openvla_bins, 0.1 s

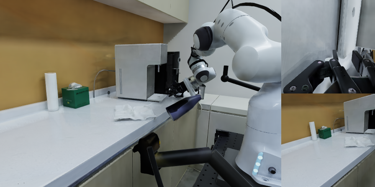R 212 2 1305, -83 44 35, -48 -88 -4, 32. Camera 319, 0 -98 -22

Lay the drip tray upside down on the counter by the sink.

128 128 128 128 128 128 93
